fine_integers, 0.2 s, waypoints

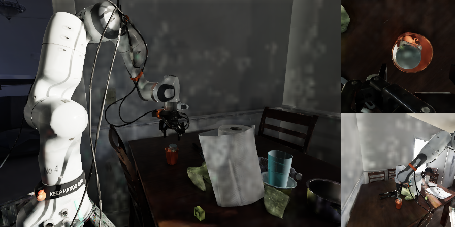R 554 64 142, 0 2 -100, -25 97 2, 88. Camera -129 -614 497, 69 69 -21, 70 -71 -2
55439,6416,14235,3893,-31153,-307,8793

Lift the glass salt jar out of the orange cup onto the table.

56294,6447,13992,3786,-31262,-96,8794
